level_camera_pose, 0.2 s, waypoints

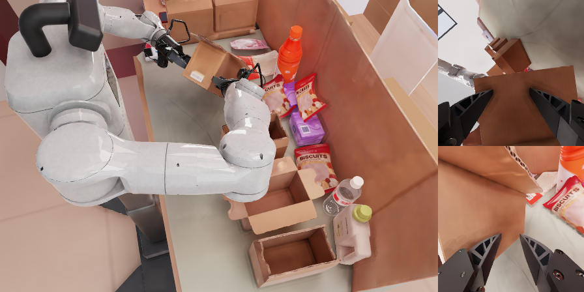R 27 798 718, -17 62 76, 85 49 -21, 37. L -95 792 802, 70 16 -70, 38 74 56, 82. Camera 993, 0 86 51, 100 0 0
R507700430483562576585549479037 L476698451570516430538574556082

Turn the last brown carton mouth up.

R503699430481561577584551481039 L477697450568516429542571557082
